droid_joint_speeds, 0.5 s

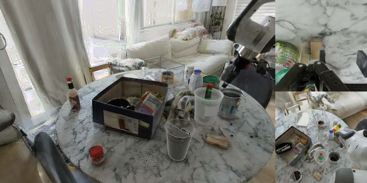R joints -35 22 -2 -124 45 151 -92, 496 -345 90, 35 12 -93, -28 96 2, 50. Camera 120 519 491, 71 -53 -46, -62 -79 -3

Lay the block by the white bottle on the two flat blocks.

[-0.09, 0.16, 0.08, 0.14, 0.12, 0.02, -0.16, 0.44]
